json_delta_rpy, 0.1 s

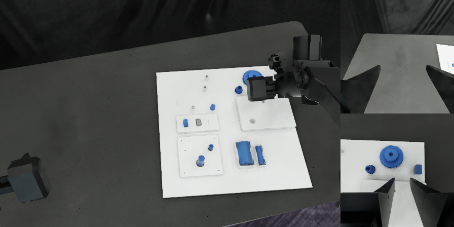R 499 -381 60, 49 -4 -87, -13 -99 -2, 27. L 357 241 291, 77 -2 -64, -1 -100 2, 86. Camera 152 -6 749, 44 -10 -89, -25 -97 -1

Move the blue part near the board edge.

{"right": {"position": {"x": 4.2, "y": -10.8, "z": -3.2}, "rotation": {"roll": 0.0, "pitch": 1.0, "yaw": -1.0}, "grip": 0.32}}
